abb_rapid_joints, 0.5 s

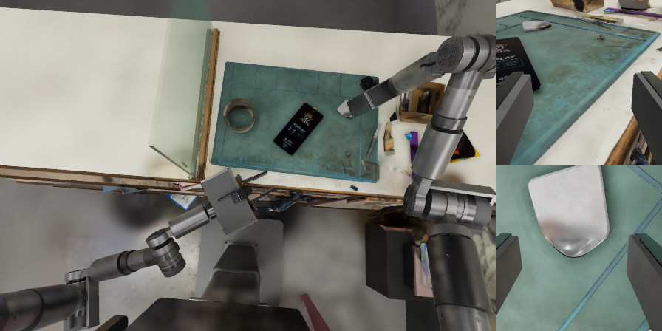R joints 156 -79 -98 -68 23 124 -25, 583 -316 321, 15 10 -98, 55 -83 0, 42. L joints -80 -86 164 -121 30 34 -19, 342 -67 326, 53 -84 -15, -85 -53 -1, 40. Camera 250 -24 997, 20 1 -98, 8 -100 0
T_ROB_R: MoveAbsJ [156.1,-78.8,-98.4,-67.8,22.6,123.5,-25.0], vmax, fine, tool0;
T_ROB_R: g_MoveTo 41.8;
T_ROB_L: MoveAbsJ [-80.3,-85.9,163.5,-120.6,30.3,34.2,-19.5], vmax, fine, tool0;
T_ROB_L: g_MoveTo 40.1;

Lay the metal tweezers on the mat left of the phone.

T_ROB_R: MoveAbsJ [150.5,-79.0,-91.9,-83.0,9.7,133.7,7.5], vmax, fine, tool0;
T_ROB_R: g_MoveTo 30.7;
T_ROB_L: MoveAbsJ [-80.3,-86.3,163.6,-120.7,30.2,34.2,-19.6], vmax, fine, tool0;
T_ROB_L: g_MoveTo 40.5;
